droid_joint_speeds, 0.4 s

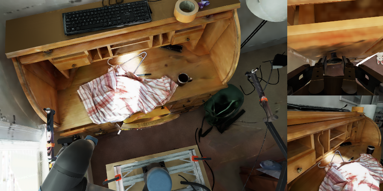R joints -129 -35 111 -185 -118 54, 369 485 64, 55 -7 -83, -14 -99 0, 31. Camera 153 36 1260, 32 -9 -94, -26 -96 0

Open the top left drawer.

[0.07, -0.04, 0.06, 0.04, 0.00, 0.10, 1.00]
